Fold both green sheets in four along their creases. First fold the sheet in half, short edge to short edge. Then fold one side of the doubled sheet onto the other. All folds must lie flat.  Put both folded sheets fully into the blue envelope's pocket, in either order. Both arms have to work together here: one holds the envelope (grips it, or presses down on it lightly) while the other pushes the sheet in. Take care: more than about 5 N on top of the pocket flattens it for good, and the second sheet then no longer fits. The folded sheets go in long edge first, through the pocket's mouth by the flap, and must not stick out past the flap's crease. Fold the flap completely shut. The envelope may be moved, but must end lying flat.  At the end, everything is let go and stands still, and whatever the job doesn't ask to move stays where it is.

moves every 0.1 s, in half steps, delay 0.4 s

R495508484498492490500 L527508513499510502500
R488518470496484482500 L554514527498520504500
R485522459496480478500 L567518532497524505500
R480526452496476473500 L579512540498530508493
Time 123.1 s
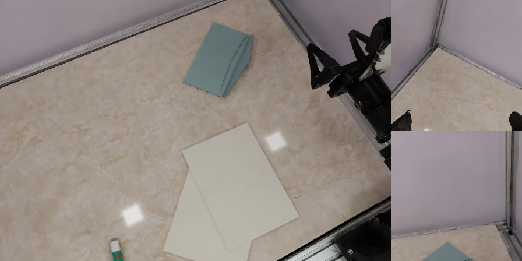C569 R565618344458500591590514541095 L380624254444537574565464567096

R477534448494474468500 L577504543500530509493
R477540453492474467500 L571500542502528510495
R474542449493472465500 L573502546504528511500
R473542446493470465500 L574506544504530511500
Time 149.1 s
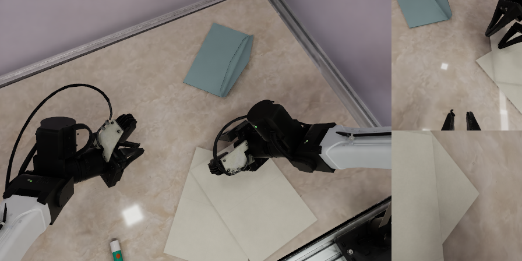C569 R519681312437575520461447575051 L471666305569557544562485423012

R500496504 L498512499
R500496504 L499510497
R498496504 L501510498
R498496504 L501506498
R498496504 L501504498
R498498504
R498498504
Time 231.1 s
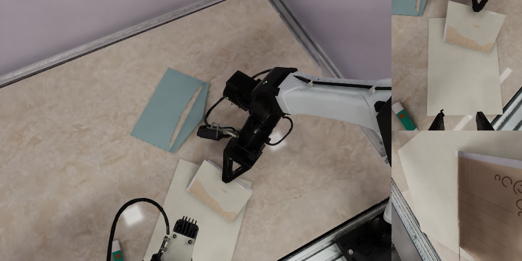C569 R520672290457563436538578550034 L495649249518583553595500468031

R496516487
R500512491
R503510495
R504508496
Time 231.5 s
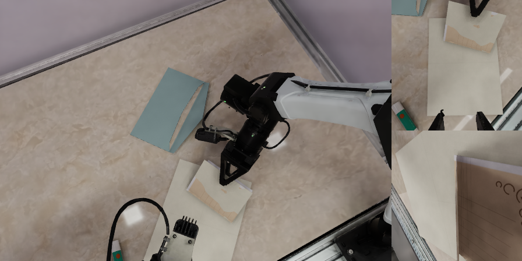C569 R518673289456563436538577551034 L495649249518583553595500468031

R504506496
R506506496
R507506495
R506504496
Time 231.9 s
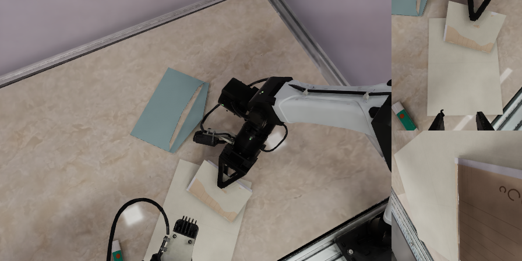C569 R517674288456563437538577551034 L495649249518583553595500468031

hold
R499496502
R499494502
R499494502502500501488
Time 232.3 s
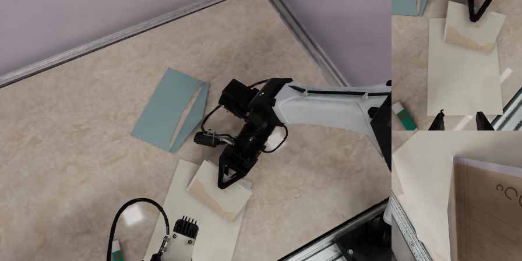C569 R518675287456564437539577550034 L495649249518583553595500468031

R500496500500500500488
R500500500500500500492
hold
hold
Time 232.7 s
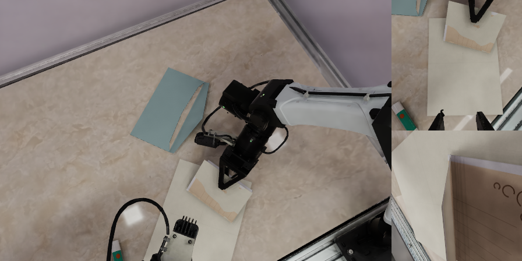C569 R518675287456565438540576551033 L495649249518583553595500468031

hold
R500500500500500500489
R500500500500500500489
R501500498500500500492
hold
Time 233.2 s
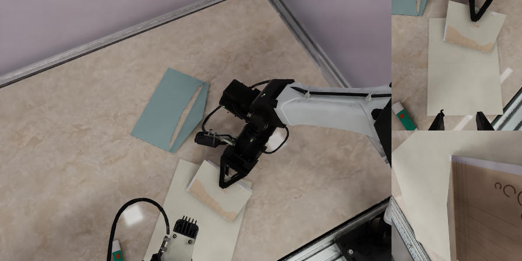C569 R518675287456565438540576551023 L495649249518583553595500468031

hold
hold
R500500500500500500488
R500500500500500500488
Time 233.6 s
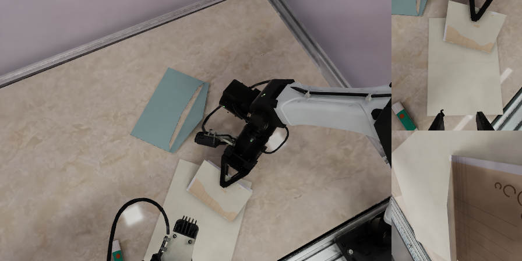C569 R518675287456565438540576551012 L495649249518583553595500468031

hold
hold
hold
hold
hold
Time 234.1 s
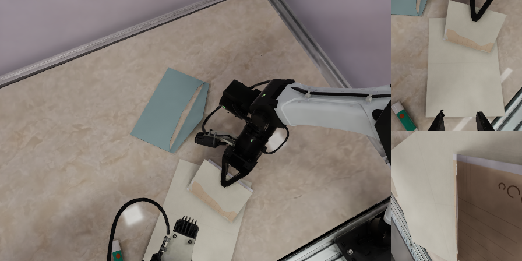C569 R518675287456565438540576551002 L495649249518583553595500468031

hold
hold
hold
hold
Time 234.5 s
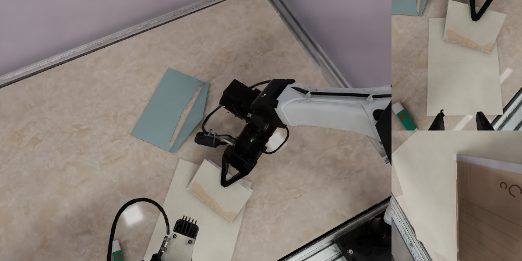C569 R518675287456565438540576551002 L495649249518583553595500468031

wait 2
R500478500
R500452500
R500424500
R496396503
R494394504
R496390500
R502394496
R503408495
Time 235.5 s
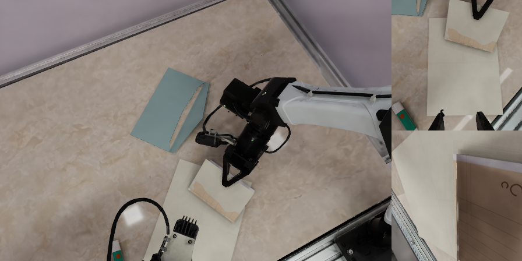C569 R519672287457565438541576551002 L495649249518583553595500468031

R496426512497516501499
R492446525497532501499
R487460538496544503499 L490506529502500496500
R485470544498548504499 L483512556504502493500
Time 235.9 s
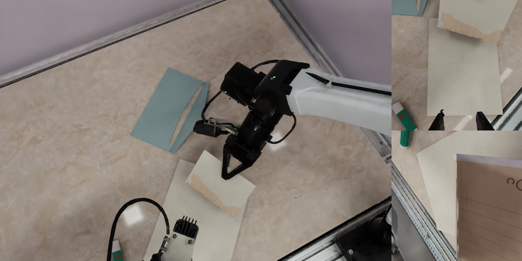C569 R517659288456566439540575552002 L495649249518583553595500468031

R483478547498544504499 L480514566504504493500
R479480554500544504499 L478518579504506491500
R476478557501546507499 L484520577504512488500
R477480554503542508499 L493518568504514488500
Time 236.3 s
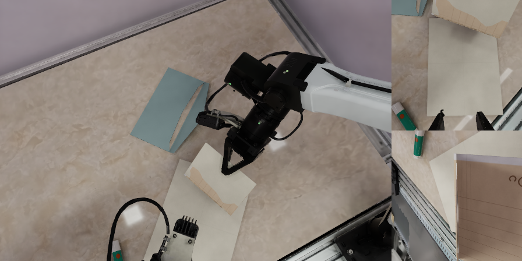C569 R517652289450566443546575547002 L495649250518583553595500468031

R478474556503544508499 L490516573505514487500
R476472562504544509499 L493512577505514485500
R477474558504542509499 L497504572508514484500
R478474561504544509499 L495500580509514482500
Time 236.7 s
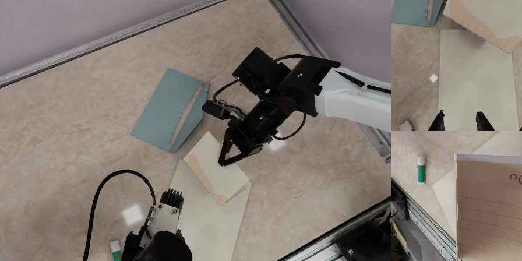C569 R515652294441566453556575535002 L489652262519582554595498470031

R478472561504546509499 L498492589512514481500
R479472559506542510499 L502484584513514482500
R480470562506544510499 L498486589513514482500
R479468563506546510499 L496490588513514482500
